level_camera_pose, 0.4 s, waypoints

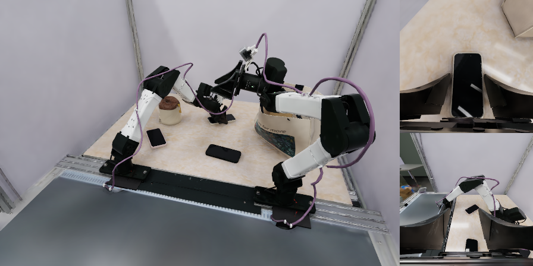R 58 321 758, -96 -16 24, 24 1 97, 73. L 130 649 1076, 84 48 25, 28 0 -96, 86. Camera 668, 0 57 82, 100 0 0
R515580439404484524524501597073 L533662519584548525528500404086

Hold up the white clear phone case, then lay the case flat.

R515580439404484524524501597072 L532663518584549524529499404084
